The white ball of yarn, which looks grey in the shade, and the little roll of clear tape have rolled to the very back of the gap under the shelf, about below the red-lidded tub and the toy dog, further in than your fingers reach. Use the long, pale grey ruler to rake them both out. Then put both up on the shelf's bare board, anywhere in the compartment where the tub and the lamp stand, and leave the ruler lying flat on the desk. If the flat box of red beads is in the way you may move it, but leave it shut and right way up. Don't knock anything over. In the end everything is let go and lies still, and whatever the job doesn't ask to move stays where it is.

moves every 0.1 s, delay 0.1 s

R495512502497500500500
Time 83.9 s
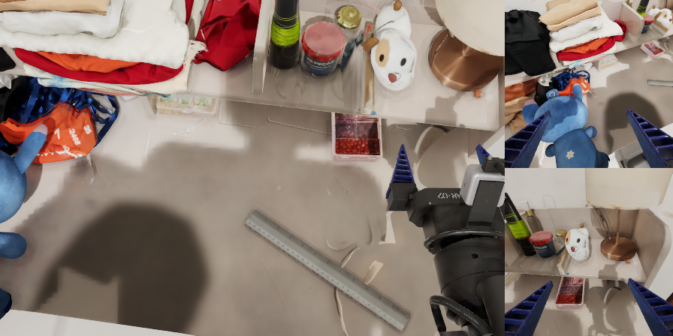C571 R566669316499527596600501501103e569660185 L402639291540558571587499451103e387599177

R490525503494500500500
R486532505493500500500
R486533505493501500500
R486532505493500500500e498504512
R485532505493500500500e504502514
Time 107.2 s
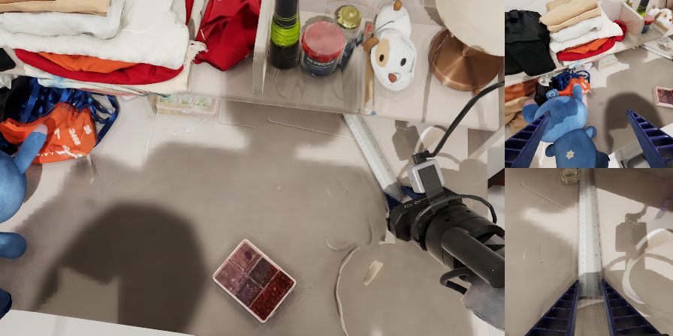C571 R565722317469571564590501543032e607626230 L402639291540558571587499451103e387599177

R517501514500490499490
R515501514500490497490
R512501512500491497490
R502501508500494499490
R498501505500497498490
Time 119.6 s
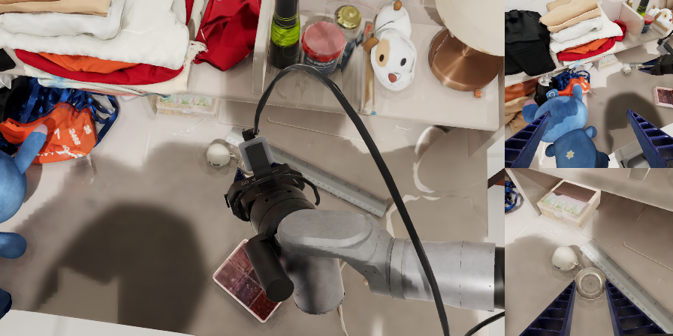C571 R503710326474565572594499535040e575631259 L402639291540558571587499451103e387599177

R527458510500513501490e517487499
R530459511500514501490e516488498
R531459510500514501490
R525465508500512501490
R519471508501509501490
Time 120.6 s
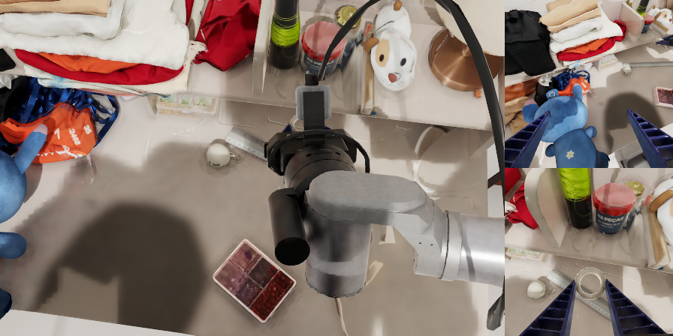C571 R521686331494564576600500508040e583621261 L402639291540558571587499451103e387599177

R507502522
R509502529501502500490
R508502527
R506501523500502500490
R505501517
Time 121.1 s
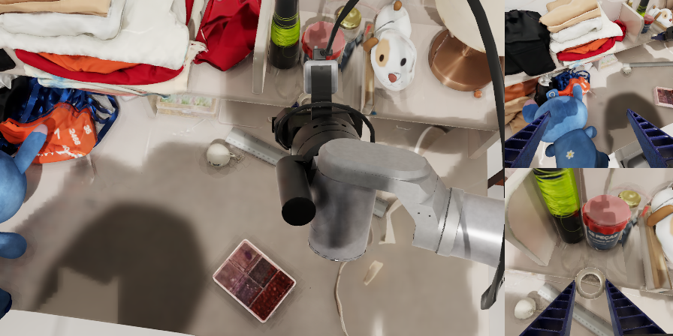C571 R525688343497564576600499505040e581620262 L402639291540558571587499451103e387599177

R503502513
R502504511
R502504509e496506499
R501502506e497506499
R500505503
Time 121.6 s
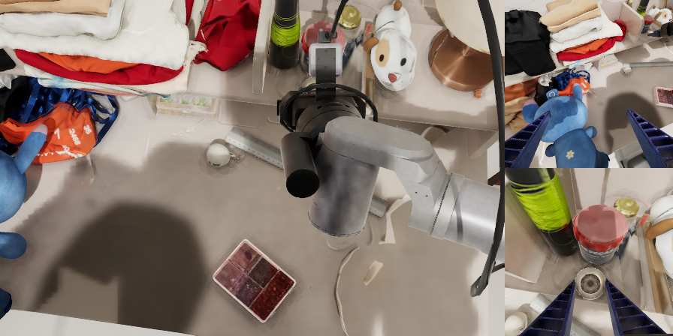C571 R527689348497564577600499504040e580621263 L402639291540558571587499451103e387599177

R499507503
R500508502
R501508502
R499506501
R499503500
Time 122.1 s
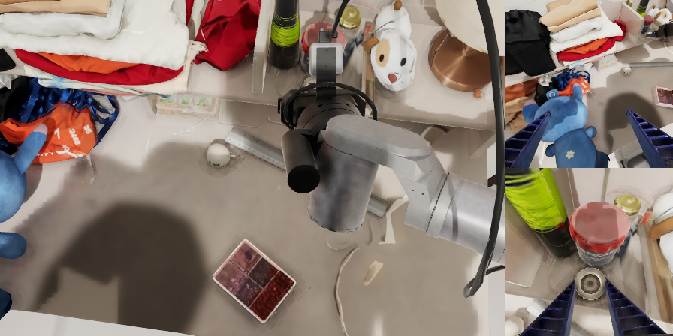C571 R527692350497564577600500504040e579623263 L402639291540558571587499451103e387599177

hold
hold
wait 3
R500501499500500500514
R500501500500500500514
R500501500500500500510
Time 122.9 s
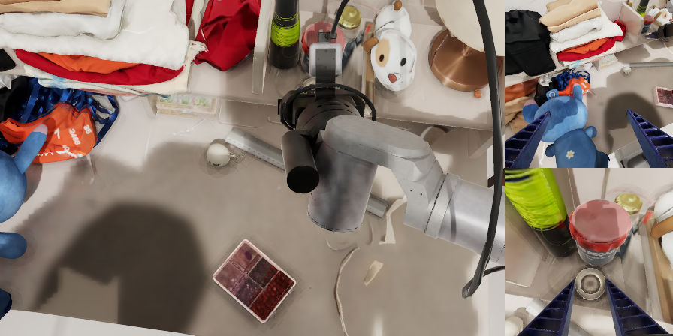C571 R527692350497564577600500504052e579623263 L402639291540558571587499451103e387599177

hold
hold
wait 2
R498490492
R497481484
R493485476
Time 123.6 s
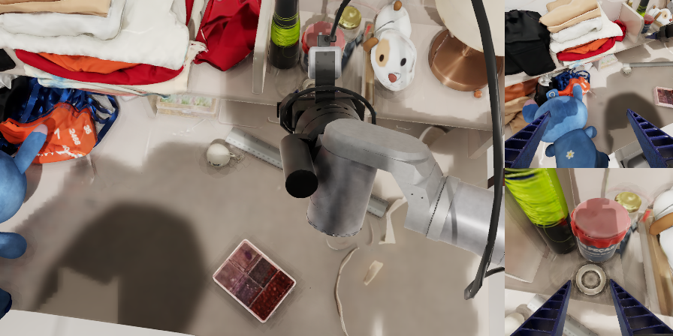C571 R526690347497564576600499504053e579623262 L402639291540558571587499451103e387599177

R490493469
R489500466
R484505471500498500500
R478509475500497500500e493517495
R474512475499496500500e489519495
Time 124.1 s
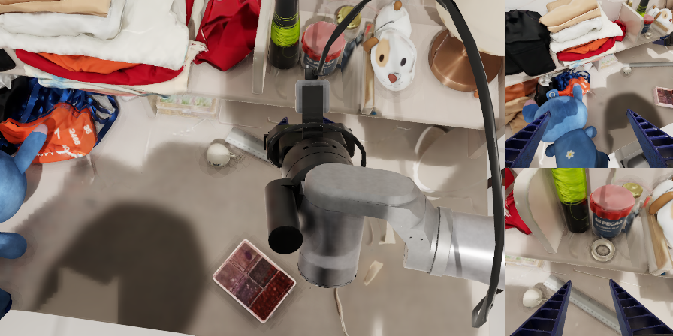C571 R518689332496564577600499506053e580625261 L402639291540558571587499451103e387599177

R473514484499495500506
R471516493500493500506
R470518497500493500500
R482513499500496500500
R481512499500495500500
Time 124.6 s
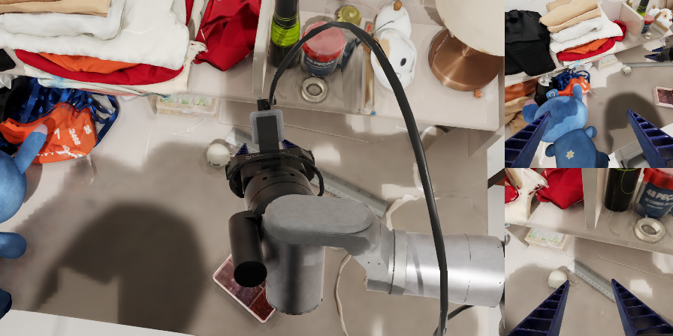C571 R504696327487564576599500516058e572632260 L402639291540558571587499451103e387599177

R478514499500494499500
R476514498500495499500
R482511500500496500500e487510497
R489507500e493508497
R493506500500499500505
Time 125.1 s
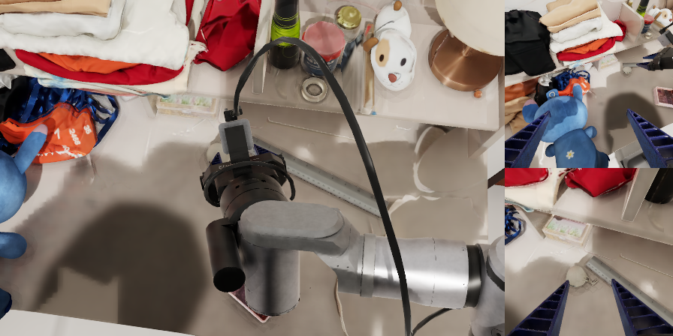C571 R495702327481564574597500524058e567635260 L402639291540558571587499451103e387599177

R491504500500498500505
R491505499500497500500
R493505500
R494504500
R494504500500499499500
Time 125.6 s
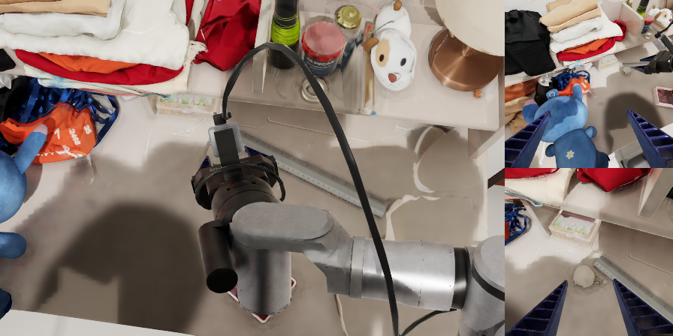C571 R490705326479564574596500527063e564637260 L402639291540558571587499451103e387599177

R494504500500498499500
R494503500
R497501501
hold
hold
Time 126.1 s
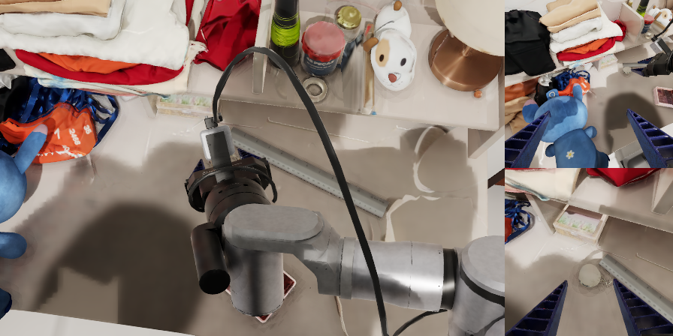C571 R488706326478564573596500529063e561638260 L402639291540558571587499451103e387599177

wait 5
R498508505
R496516509
R497520509
R499521507
R500519505
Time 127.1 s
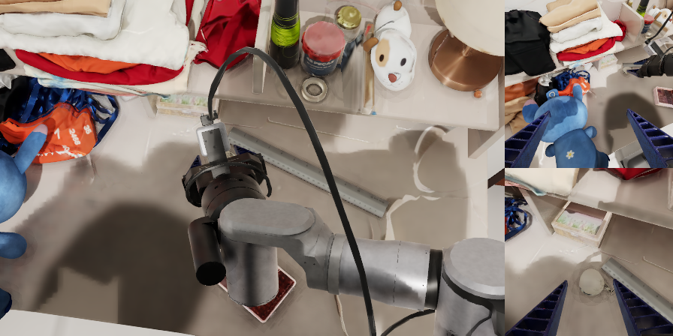C571 R486712330478564574595499530063e558639259 L402639291540558571587499451103e387599177

R501517503
R500516502
R500516502
R501510501499500500466
R502504500499500500466
